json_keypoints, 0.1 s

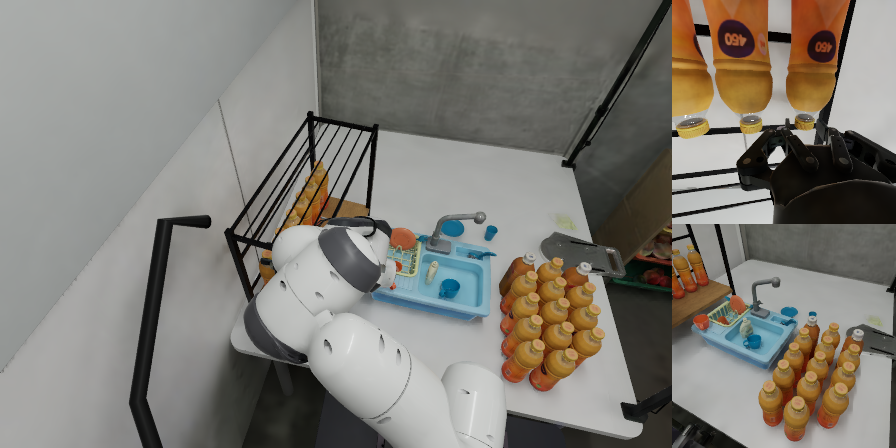R 439 440 315, 3 100 4, -100 3 -2, 51. Camera -149 173 1152, 65 9 -76, 13 -99 0
{"arm": {"points": [435.7, 320.4, 309.4, 474.7, 439.2, 315.5, 403.5, 441.3, 313.9]}}

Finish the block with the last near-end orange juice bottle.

{"arm": {"points": [435.7, 322.3, 303.1, 473.8, 441.6, 305.2, 402.2, 443.0, 304.8]}}
